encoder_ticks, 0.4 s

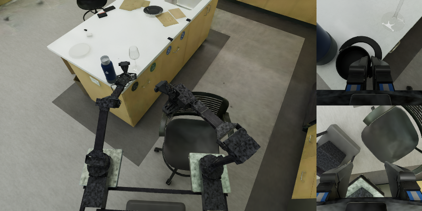R joints 37 -7 13 1 81 -10, 259 -97 299, 0 5 -100, 73 -68 -3, 68. L joints -7 62 -40 34 25 -44, 711 246 61, 72 13 -68, 18 -98 0, 6. Camera -177 -20 1112, 51 1 -86, 2 -100 0
2473,1969,2195,2063,2970,1932,68,1973,2752,1594,2436,2332,1553,6

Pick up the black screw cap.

2473,1969,2195,2063,2970,1932,69,1973,2740,1595,2434,2332,1556,0
